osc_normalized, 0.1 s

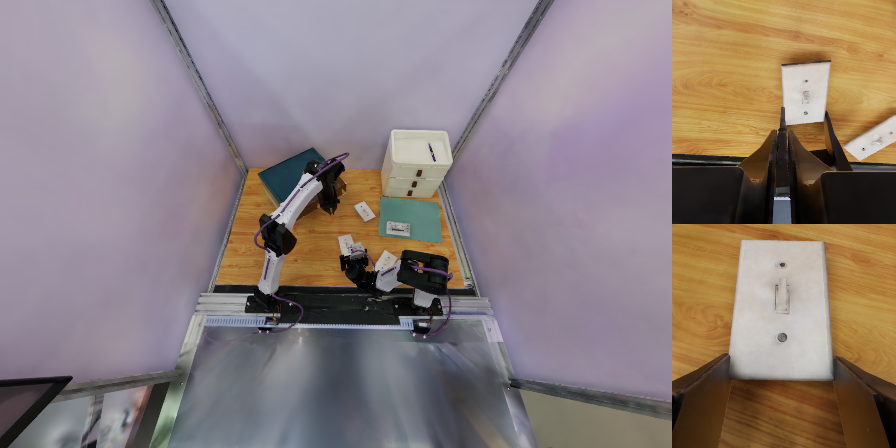R 218 -31 27, 91 27 -32, 29 -96 1, 69. L 348 56 194, 19 -8 -98, 22 -97 12, 5. Camera -158 25 954, 50 1 -86, 2 -100 0

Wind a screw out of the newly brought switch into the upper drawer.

[0.000, 0.000, 0.000, 0.000, 0.000, 0.000, -0.31, 0.036, 0.040, 0.059, -0.026, -0.071, -0.093, 1.00]
